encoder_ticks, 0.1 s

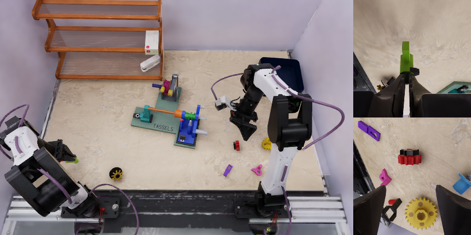R joints 5 117 89 -87 -19 -77, 272 -258 80, -43 29 -86, 86 -15 -48, 69. L joints 44 77 48 -63 8 -50, 163 391 77, 7 -13 -99, 99 8 6, 7. Camera -154 12 966, 48 -1 -88, 0 -100 1
2101,3374,3064,1057,1831,1176,69,2551,2926,2597,1336,2144,1479,7

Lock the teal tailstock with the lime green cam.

2101,3374,3064,1057,1831,1176,70,2501,2790,2528,1486,2214,1653,0
